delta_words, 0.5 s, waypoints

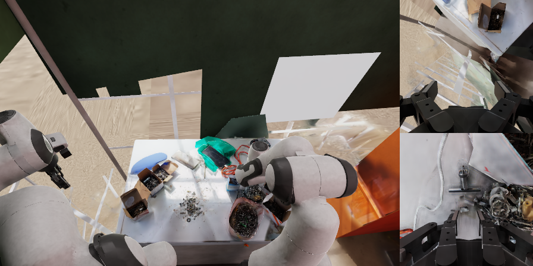R 308 1088 548, 8 100 -2, 6 -2 -100, 26. L -501 731 373, 0 100 0, 66 0 -75, 85. Camera 1120, 1 77 63, 100 -2 0

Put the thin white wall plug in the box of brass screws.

R right 2 down 11 away 5 tipaway 1 open 1 L right 0
